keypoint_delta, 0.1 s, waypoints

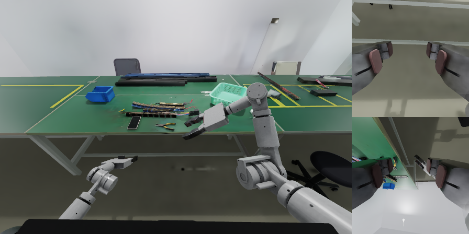R 66 582 565, -73 67 15, -20 0 -98, 101. L -401 935 580, 3 75 67, 100 -2 -2, 102. Base. Camera 683, 0 63 77, 100 0 0

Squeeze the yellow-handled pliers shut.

R501500500499498501499498500 L501501499499497503499498503 B520504500
